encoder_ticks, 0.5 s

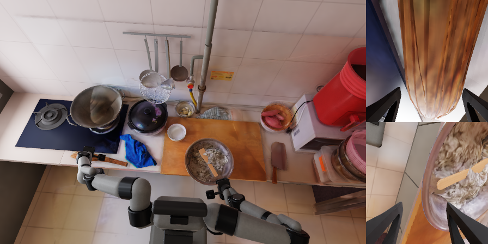R joints -88 98 -134 -135 -30 18 -13, 192 -226 142, 44 16 -88, 83 30 47, 56. L joints -37 61 -57 -41 -30 -16 -25, 363 638 24, 23 33 -92, -97 8 -21, 75. Camera -82 -4 1343, 49 1 -87, 5 -100 2
1045,3158,520,511,1701,2248,1901,56,1628,2739,1395,1584,1708,1871,1759,75

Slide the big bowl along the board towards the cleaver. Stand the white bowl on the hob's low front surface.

1045,3158,520,511,1701,2248,1901,56,1506,2856,1229,1371,1829,1958,1710,76
